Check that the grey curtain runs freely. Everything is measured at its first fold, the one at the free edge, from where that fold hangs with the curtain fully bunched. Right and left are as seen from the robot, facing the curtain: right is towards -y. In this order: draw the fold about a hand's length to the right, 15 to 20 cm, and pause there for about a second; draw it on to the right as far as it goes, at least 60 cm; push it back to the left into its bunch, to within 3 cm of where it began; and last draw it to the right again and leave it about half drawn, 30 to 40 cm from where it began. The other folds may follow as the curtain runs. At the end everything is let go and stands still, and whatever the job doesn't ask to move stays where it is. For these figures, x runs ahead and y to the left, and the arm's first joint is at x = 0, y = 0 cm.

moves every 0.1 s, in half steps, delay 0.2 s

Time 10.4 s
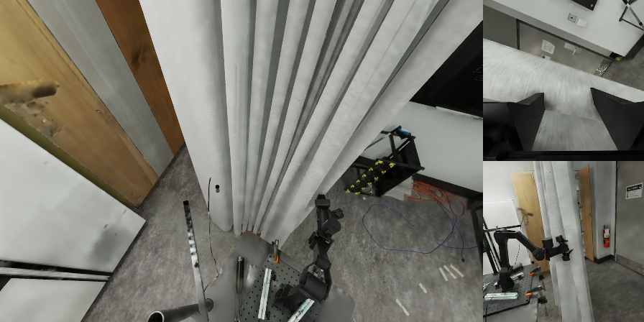C560 R599735339517504598533594491063

R529500485500508500500
R534500483500510500500
R535498481500510500500
R534498483500510500500
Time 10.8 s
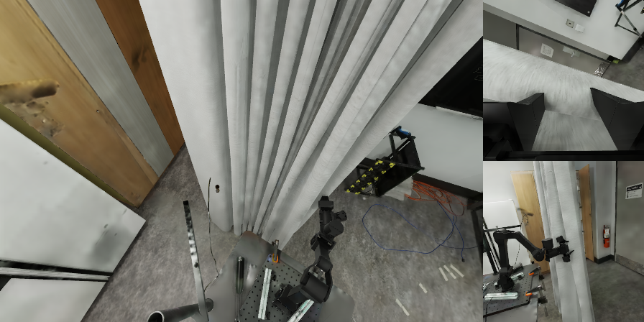C560 R603735337521504598532594489063

R534498483501510498500
R534500483500510500500
R526498487500508500500
R526500487500508500500
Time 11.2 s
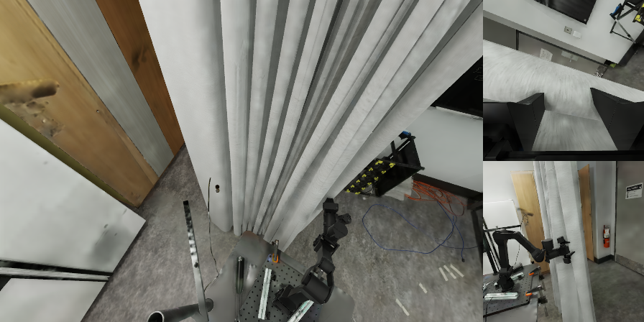C560 R608735334526504597532594488063

R531498485500508500500
R536498484500510500500
R535498485501510498500
R535500485500510500500
